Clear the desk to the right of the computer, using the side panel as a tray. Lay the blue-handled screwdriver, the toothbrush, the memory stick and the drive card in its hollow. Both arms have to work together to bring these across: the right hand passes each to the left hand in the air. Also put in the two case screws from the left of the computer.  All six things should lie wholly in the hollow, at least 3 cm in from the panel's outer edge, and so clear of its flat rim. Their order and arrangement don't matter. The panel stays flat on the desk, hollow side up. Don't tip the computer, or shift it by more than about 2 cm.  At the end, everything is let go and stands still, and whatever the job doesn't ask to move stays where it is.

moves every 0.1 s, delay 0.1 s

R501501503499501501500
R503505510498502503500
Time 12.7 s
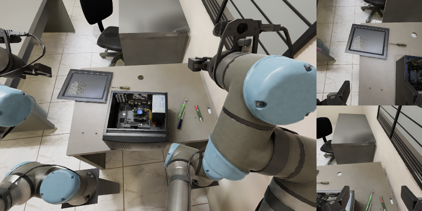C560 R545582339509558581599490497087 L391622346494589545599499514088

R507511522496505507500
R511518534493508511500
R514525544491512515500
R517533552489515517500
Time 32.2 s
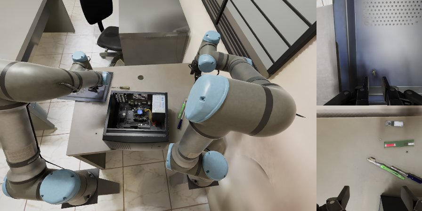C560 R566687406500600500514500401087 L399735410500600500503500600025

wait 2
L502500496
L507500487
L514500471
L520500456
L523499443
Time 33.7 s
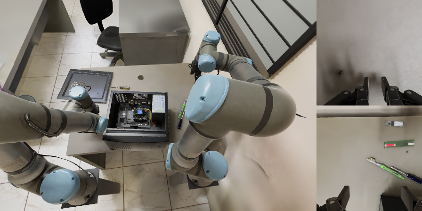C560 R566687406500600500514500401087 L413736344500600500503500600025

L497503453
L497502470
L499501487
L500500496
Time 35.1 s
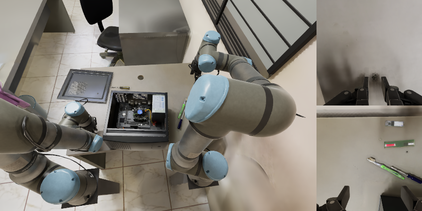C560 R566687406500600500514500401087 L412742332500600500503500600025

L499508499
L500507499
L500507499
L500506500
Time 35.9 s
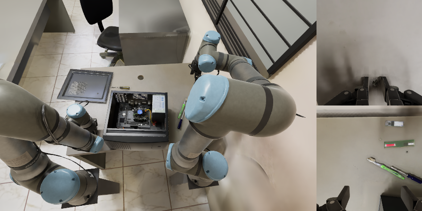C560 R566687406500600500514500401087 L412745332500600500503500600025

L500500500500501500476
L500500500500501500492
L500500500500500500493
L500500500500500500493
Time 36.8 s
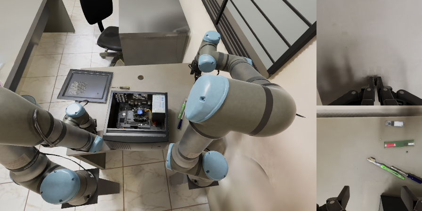C560 R566687406500600500514500401087 L412742331500600500503500600008

L500487502
L500486501
L500487501
L500494501
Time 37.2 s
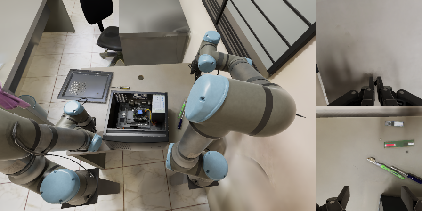C560 R566687406500600500514500401087 L412737331500600500503500600008

hold
hold
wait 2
L500499505
L501499517
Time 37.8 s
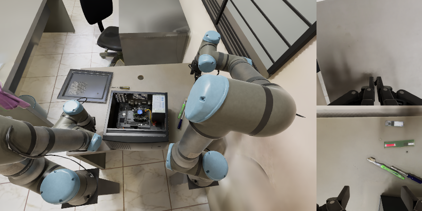C560 R566687406500600500514500401087 L412736332500600500503500600008

L502498534
L501498551
L498498566
L494498576
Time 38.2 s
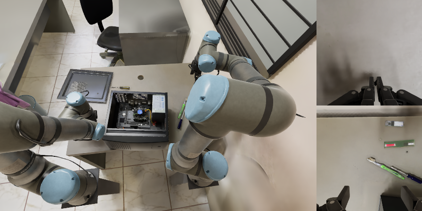C560 R566687406500600500514500401087 L412736346500600500503500600008

L489499583
L482500585
L476501584
L471502580
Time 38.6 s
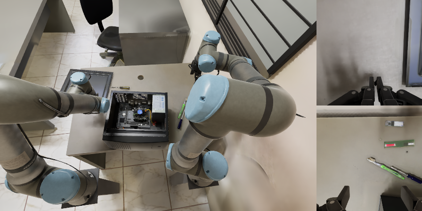C560 R566687406500600500514500401087 L406735380500600500503500600008

L468503574
L468504563
L470504551
L476504537
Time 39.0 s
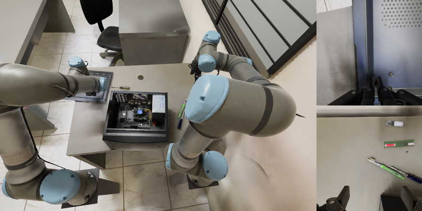C560 R566687406500600500514500401087 L396736403500600500503500600008

L483503523
L492502509
L498501501
hold
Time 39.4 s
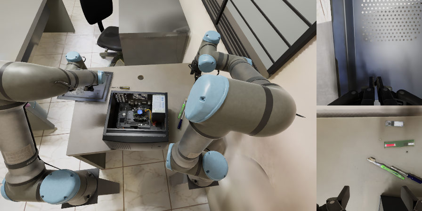C560 R566687406500600500514500401087 L390736411500600500503500600008

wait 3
R501501500
R502503500500497500500
R504507499500494500500
R506512499500490500500
R508516498500488500500
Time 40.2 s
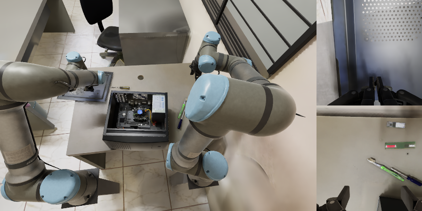C560 R566689405500600500519500402087 L391737410500600500503500600008

R510519498500485500500
R512522497500483500500
R513524496500481500500
R514526495500479500500
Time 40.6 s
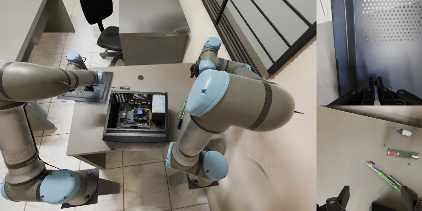C560 R570696405500600500538500407087 L391737410500600500503500600008

R514528494500477499500
R515529493500476499500
R515530491499475499500
R515530490499474500500
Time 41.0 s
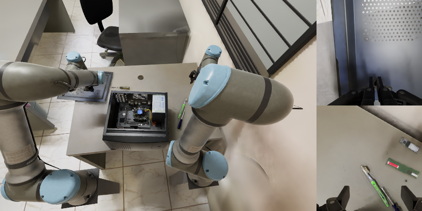C560 R576707402501600501566500425087 L391737410500600500503500600008

R514530489499473500500
R514530488500473500500
R513529487500473500500
R513528486500473500500
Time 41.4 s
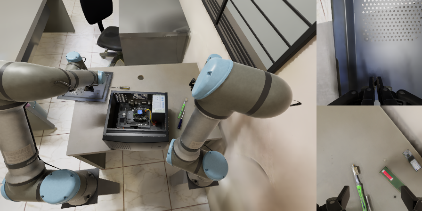C560 R581718398501600501588500453087 L391737410500600500503500600008

R512527486499474500500
R511526485499475500500
R510524485499476500500
R509521485500477500500
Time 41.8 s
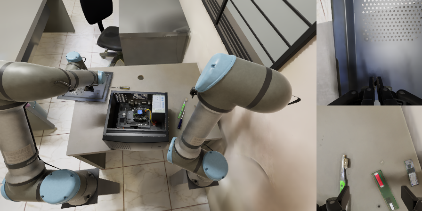C560 R585727393501600500599499484087 L391737410500600500503500600008

R508519486500479500500
R506517487500481501500
R505515488499484501500
R504513490499486500500
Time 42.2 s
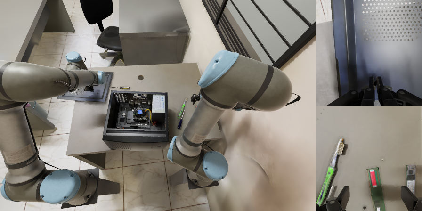C560 R587733389500600500600500506087 L391737410500600500503500600008

R503510492500489500500
R503508493500492500500
R502505496500495500500
R501502498
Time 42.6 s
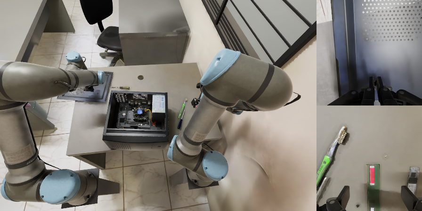C560 R588736386500600500598500520087 L391737410500600500503500600008

hold
hold
hold
hold
R499504500500500500460
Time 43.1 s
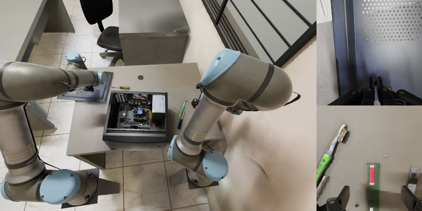C560 R589737386500600500598500521087 L391737410500600500503500600008

R499508501500500500460
R498512501500500500460
R498512501500500500463
R498512501500501500478
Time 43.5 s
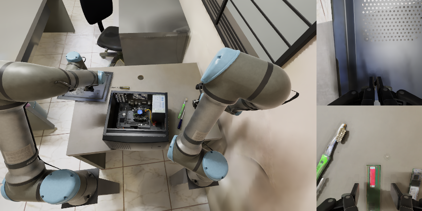C560 R588740386500600500598500521047 L391737410500600500503500600008

R499511501500501500489
R499508500
R500506500
R499506500
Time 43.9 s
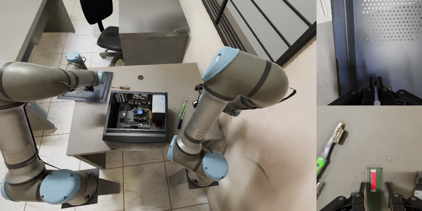C560 R588743386500600500598500521035 L391737410500600500503500600008

R500505500 L500502500
R500504500 L500505500
R500502500 L500507500
R500503500 L499509499
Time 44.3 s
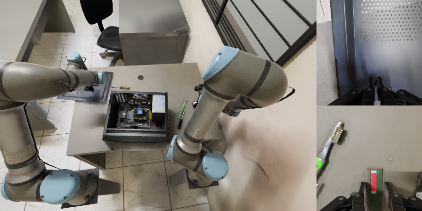C560 R588744386500600500598500521035 L391737411500600500503500600008

L499507499
L500506499
L500506499
L500507499
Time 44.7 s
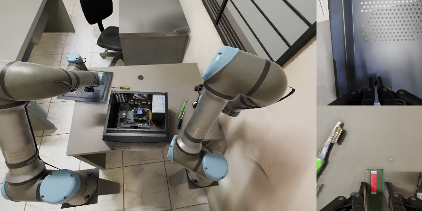C560 R588745386500600500598500521035 L391739411500600500503500600008

L499506499
L500506499
L500505499
L500505499
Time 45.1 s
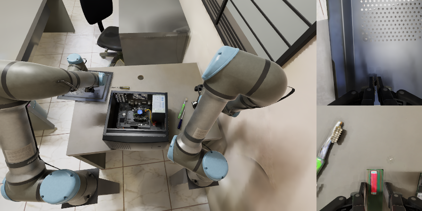C560 R588745386500600500598500521035 L391741411500600500503500600008

L499505499
L499505499
L500504499
L500504499
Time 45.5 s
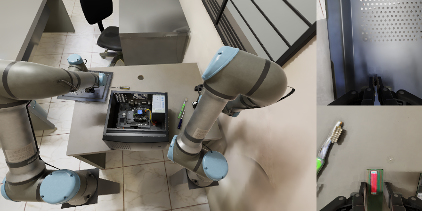C560 R588745386500600500598500521035 L391741411500600500503500600008

L500505499
L499505499
L499505499
L500505499
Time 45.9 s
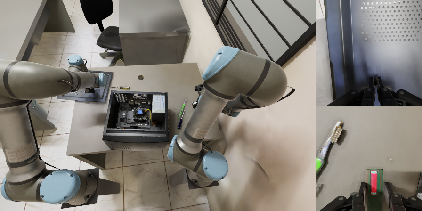C560 R588745386500600500598500521035 L391742411500600500503500600008

L500505499
L500504499
L499503499
L499503499
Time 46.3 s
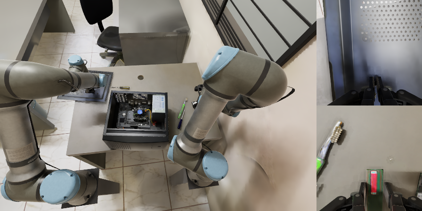C560 R588745386500600500598500521035 L391743411500600500503500600008

L500502499
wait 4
R500501500
hold
hold
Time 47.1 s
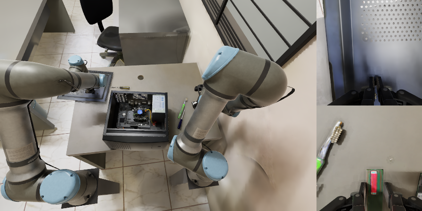C560 R588745386500600500598500521035 L391743411500600500503500600008

hold
hold
hold
hold
hold
hold
R500501500
hold
hold
hold
hold
hold
hold
hold
hold
hold
R500501500
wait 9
R500501499
hold
hold
hold
